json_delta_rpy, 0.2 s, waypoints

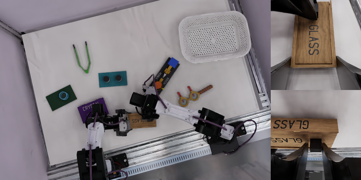R 171 47 36, -16 6 -98, -19 -98 -3, 20. L 182 143 29, -17 -90 -41, -98 19 0, 76. Camera 219 108 1322, 8 -2 -100, -26 -97 0

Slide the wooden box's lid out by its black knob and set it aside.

{"right": {"position": {"x": -7.1, "y": -45.9, "z": -0.3}, "rotation": {"roll": -0.9, "pitch": 0.1, "yaw": 0.5}, "grip": 0.09}, "left": {"position": {"x": 1.5, "y": 1.2, "z": -1.1}, "rotation": {"roll": 0.6, "pitch": 0.1, "yaw": 0.4}, "grip": 0.79}}
